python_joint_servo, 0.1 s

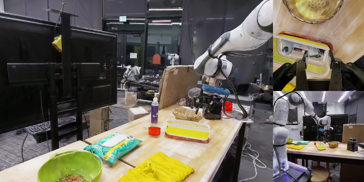R joints -16 10 -14 -119 18 131 -3, 526 -261 126, 12 11 -99, -63 -76 -17, 45. Camera -21 611 420, 80 -58 -18, -58 -81 3
arm.servo_j([-0.277, 0.176, -0.241, -2.073, 0.311, 2.286, -0.054])
arm.gripper.move(0.045)

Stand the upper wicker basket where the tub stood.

arm.servo_j([-0.345, 0.291, -0.245, -1.943, 0.443, 2.254, -0.124])
